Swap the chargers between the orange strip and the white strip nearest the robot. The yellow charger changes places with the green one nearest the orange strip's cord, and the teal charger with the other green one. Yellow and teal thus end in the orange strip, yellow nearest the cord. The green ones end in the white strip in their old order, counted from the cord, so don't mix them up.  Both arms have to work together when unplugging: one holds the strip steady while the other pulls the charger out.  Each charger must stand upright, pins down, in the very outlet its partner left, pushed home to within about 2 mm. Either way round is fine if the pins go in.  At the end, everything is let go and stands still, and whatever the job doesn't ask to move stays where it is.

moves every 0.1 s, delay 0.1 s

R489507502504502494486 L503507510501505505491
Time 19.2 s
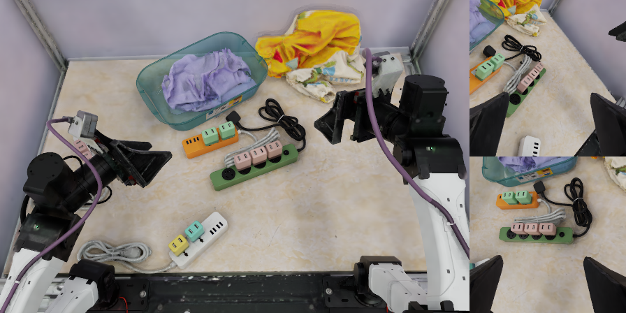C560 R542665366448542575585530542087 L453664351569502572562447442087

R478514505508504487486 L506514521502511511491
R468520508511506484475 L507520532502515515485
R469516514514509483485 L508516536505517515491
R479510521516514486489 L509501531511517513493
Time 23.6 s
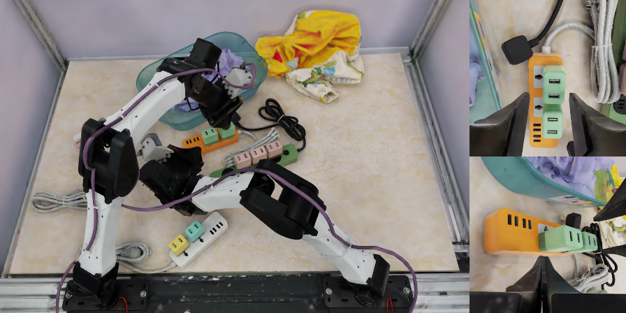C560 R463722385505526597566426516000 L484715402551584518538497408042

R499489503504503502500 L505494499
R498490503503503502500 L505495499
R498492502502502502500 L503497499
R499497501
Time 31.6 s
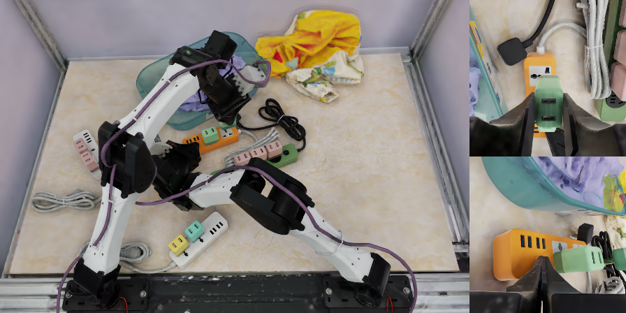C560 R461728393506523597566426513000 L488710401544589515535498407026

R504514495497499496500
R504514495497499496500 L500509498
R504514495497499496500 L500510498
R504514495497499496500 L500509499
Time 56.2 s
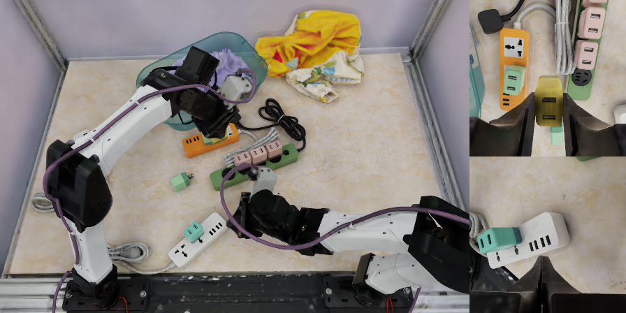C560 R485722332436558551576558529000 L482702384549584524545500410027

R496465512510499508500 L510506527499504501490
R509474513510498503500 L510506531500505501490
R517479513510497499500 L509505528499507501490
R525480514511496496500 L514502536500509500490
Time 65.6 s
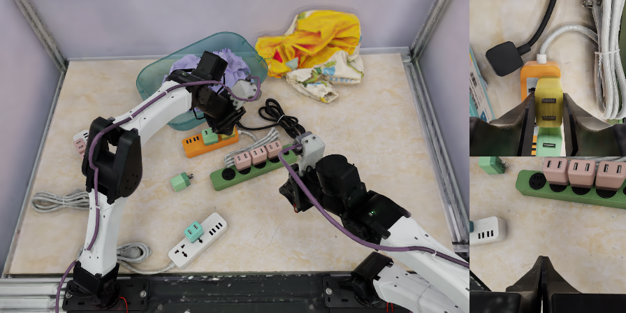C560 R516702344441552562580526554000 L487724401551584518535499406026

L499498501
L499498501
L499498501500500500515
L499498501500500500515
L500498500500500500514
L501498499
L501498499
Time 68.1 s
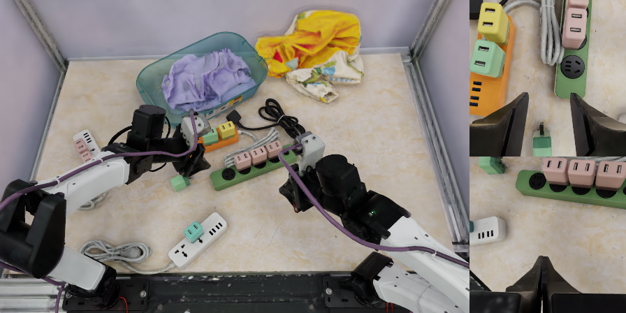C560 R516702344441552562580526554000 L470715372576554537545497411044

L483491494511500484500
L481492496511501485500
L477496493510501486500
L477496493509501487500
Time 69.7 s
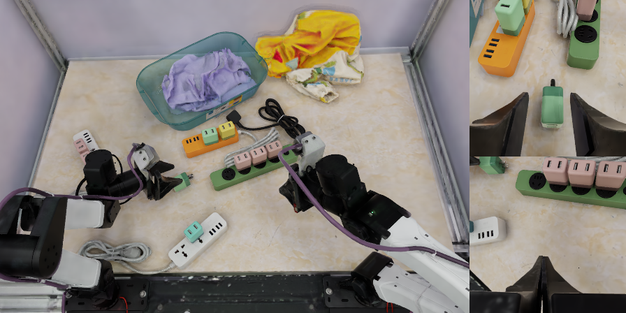C560 R516702344441552562580526554000 L452722367584524549551499414044

L502499498
L502500497
L502501497
L502501497
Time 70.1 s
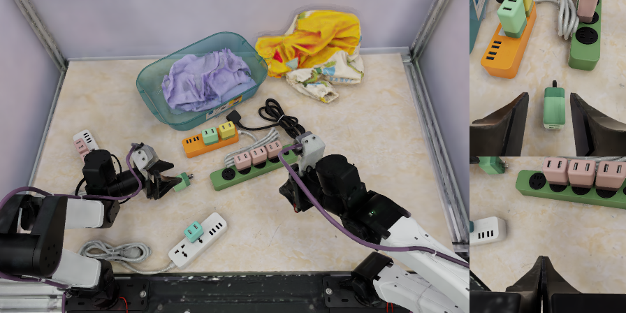C560 R516702344441552562580526554000 L452721367584523550551500414044

L502501497
L501502498
L501502498
L500502499
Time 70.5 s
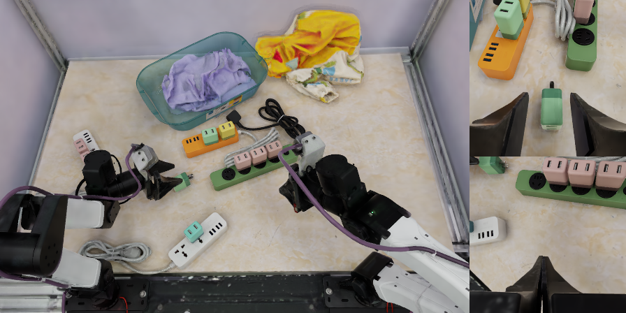C560 R516702344441552562580526554000 L453721367585522548550499413044

hold
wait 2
L500506503504500500500
L501512506508500499500
L501522504506500499500
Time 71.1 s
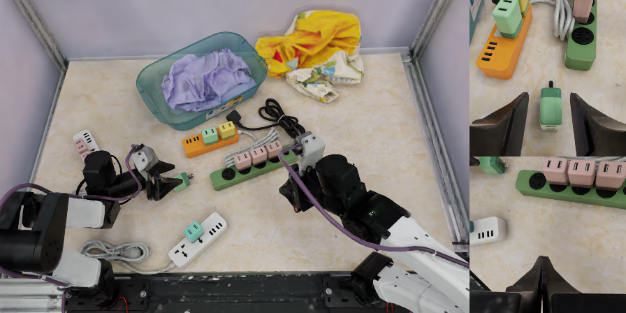C560 R516702344441552562580526554000 L453721366585522548549499413044

L500523503504500500500
L500512504505500500500
L500506505505500500500
L500502503504500500489
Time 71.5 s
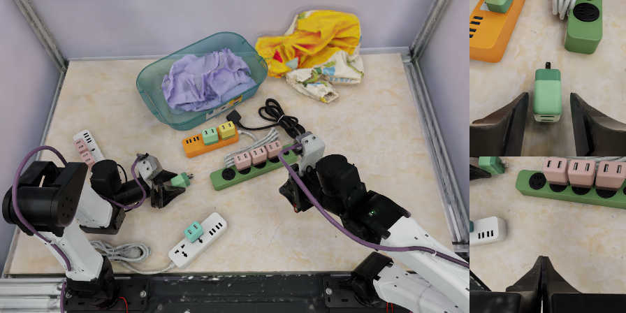C560 R516702344441552562580526554000 L453732366585523547549496413044

L500502502502500500489
L500499501502500500460
L500498502501500500465
L500499501501500500474
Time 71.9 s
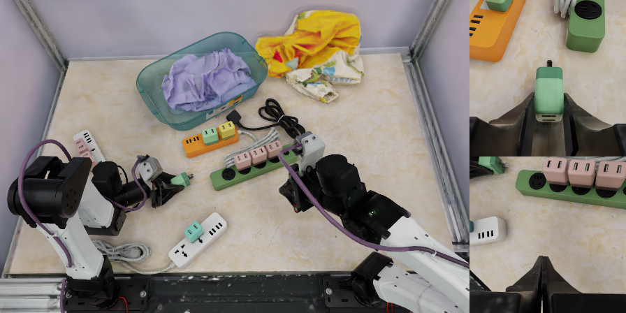C560 R516702344441552562580526554000 L453733366585522548549497413027

L500499501501500500474
L500499501501500500474
L500497501500500501490
L500495501
L500482501496500508490
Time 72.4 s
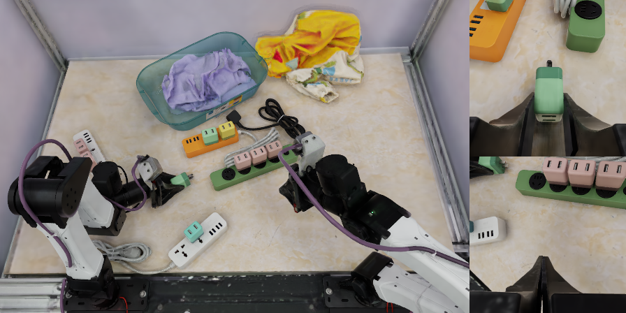C560 R516702344441552562580526554000 L453733366585522548549497413026

L500468501493500514490
L499470503494500513490
L499487500494500511490
L498519490486499508490
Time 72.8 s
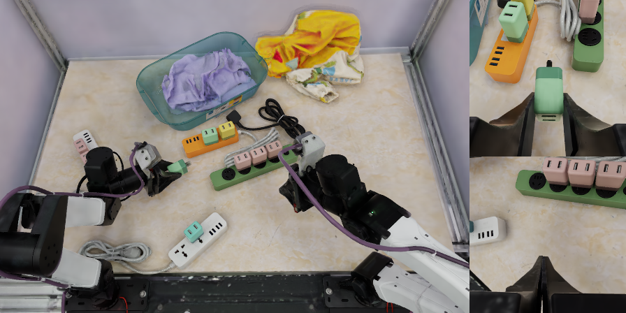C560 R516702344441552562580526554000 L453721369584524549549505413026

L498529488486499507490
L500516493493500505490
L500508498497500504490
L501504500499500503490
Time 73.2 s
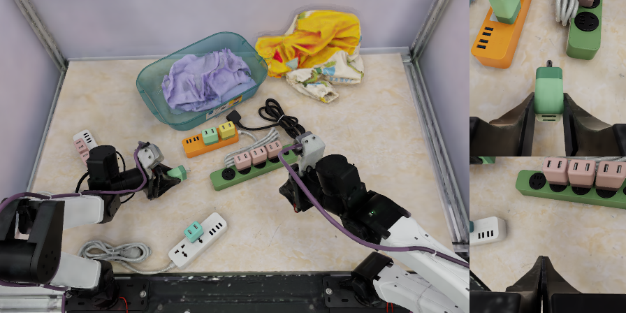C560 R516702344441552562580526554000 L452724366582533547550497413026

L501502501
L501499502
L500498503
L500496504
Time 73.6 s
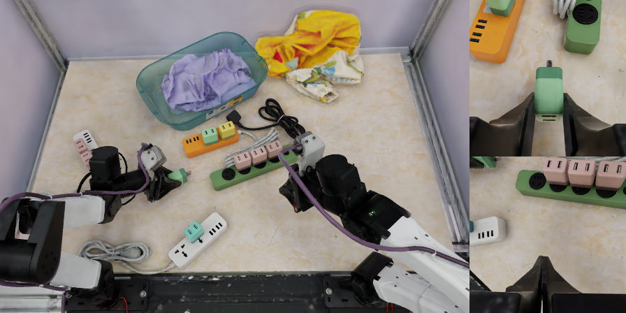C560 R516702344441552562580526554000 L452726365581536546550497413026

L501496504
L501496503
L501498501
hold
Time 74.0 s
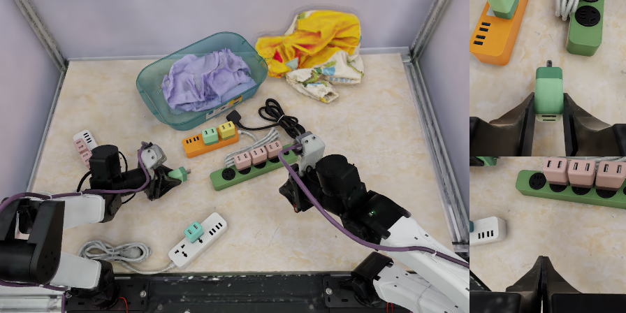C560 R516702344441552562580526554000 L452726366581536546550498413026

hold
L500494497496500507490
L500490494492499513490
L500485489489498520490
L497486482486496523490
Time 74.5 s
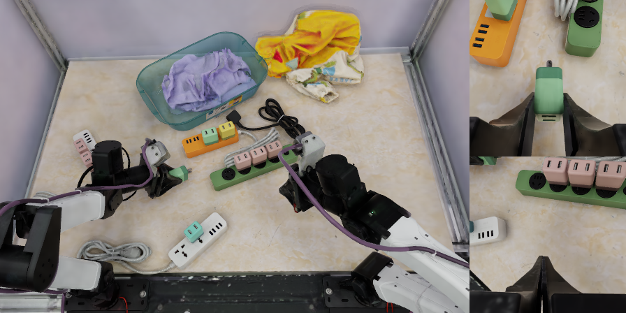C560 R516702344441552562580526554000 L453723367579541545550499413026

L492497472481494526490
L488505466477493527490
L485505462476492528490
L484501461477492528490
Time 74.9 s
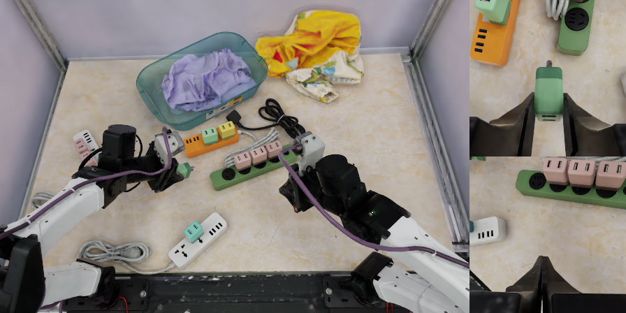C560 R516702344441552562580526554000 L456716363568561541550501414026

L484496458478491528490
L484494456478491528490
L483494453478490528490
L482496451478489528490
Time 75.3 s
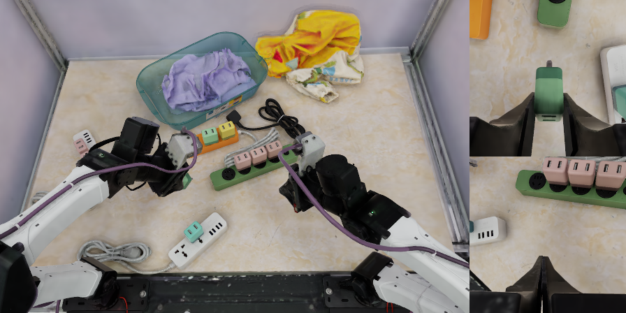C560 R516702344441552562580526554000 L457711354551580532551501414026

L481498448477488529490
L480497446477488529490
L480496446478487529490
L480495445479487529490
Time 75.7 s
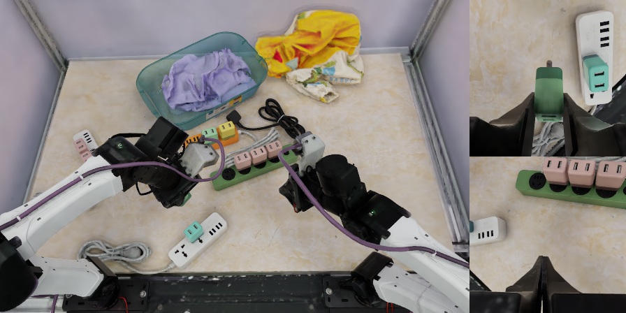C560 R516702344441552562580526554000 L457707341530594518554499416026

L480497445479487529490
L479498447480487528490
L479499460484488522490
L479502465486488521490
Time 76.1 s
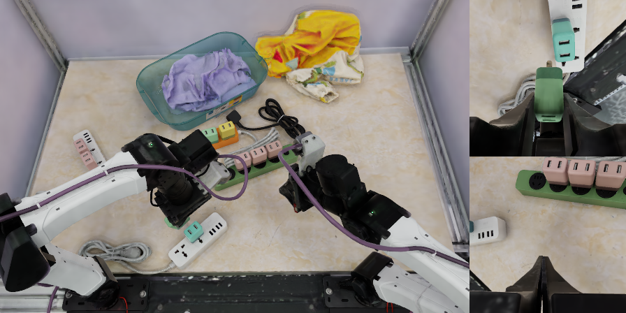C560 R516702344441552562580526554000 L458706327508600503559497419026

L481503470487489519490
L484504471487491519490
L486503477489493516490
L487503484493494511490
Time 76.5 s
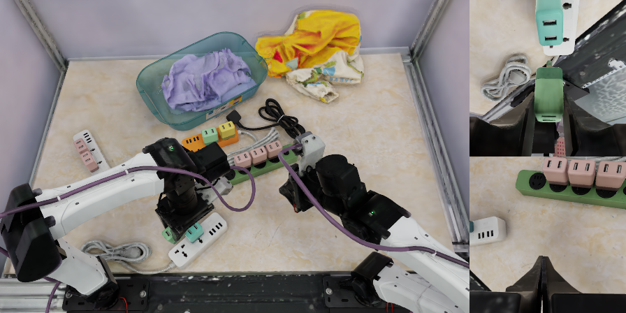C560 R516702344441552562580526554000 L456708321495600493565498424026

L488504489495495508490
L489505491496496506490
L489507491496497506490
L490510492496497506490
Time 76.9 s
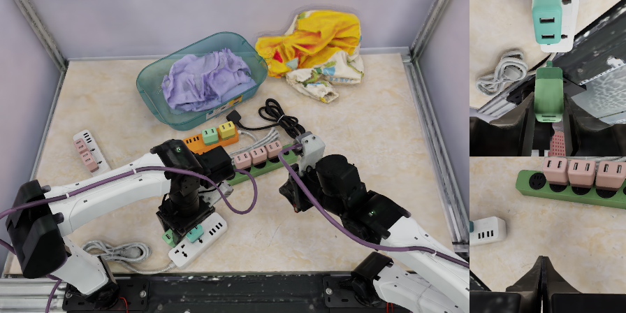C560 R516702344441552562580526554000 L456709320492599491567499426026

L490512493496498506490
L491513494496498506490
L491511494496498506490
L490508493496498506490
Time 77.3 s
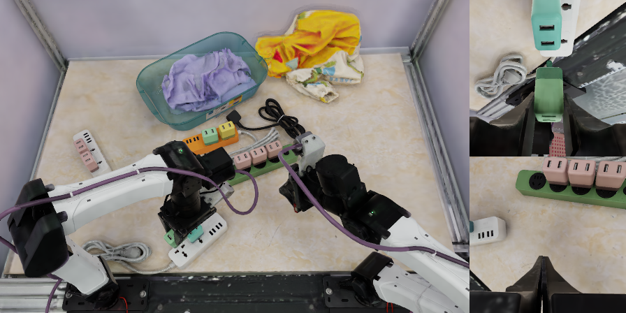C560 R516702344441552562580526554000 L457711320492599491567499426026

L489506492496498506490
L487504492496498506490
L487504491496498506490
L487504491496498506490
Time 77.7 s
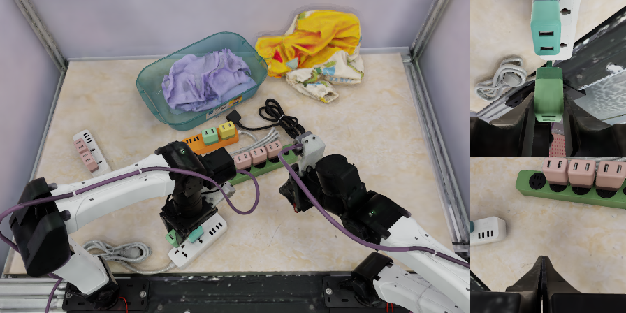C560 R516702344441552562580526554000 L457712320492599491567499426026

L488503492496498506490
L491501494497498505490
L493500496497499503490
L494499496498499502490
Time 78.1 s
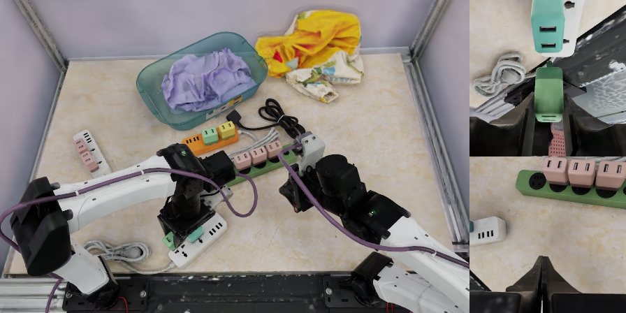C560 R516702344441552562580526554000 L455713319488599489568500427026

L496499498
L498499499
hold
hold
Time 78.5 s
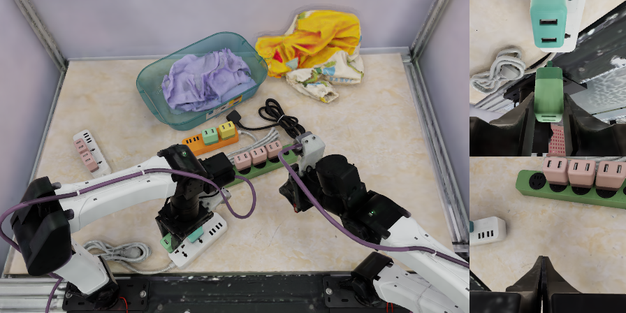C560 R516702344441552562580526554000 L454713318486598487568500427026

hold
L503506502
L504511504
L505512504
L507515506
L508515507
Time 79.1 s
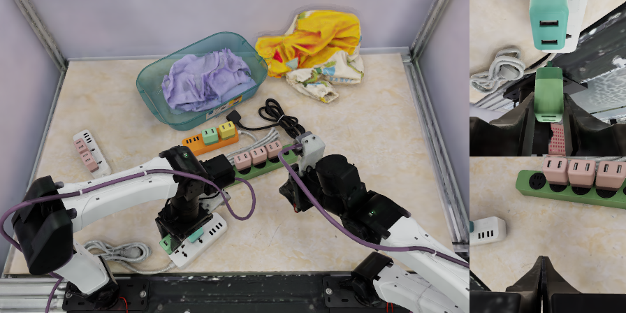C560 R516702344441552562580526554000 L453714317485598486568500427026

L508515507
L507514507
L507511506
L507511506
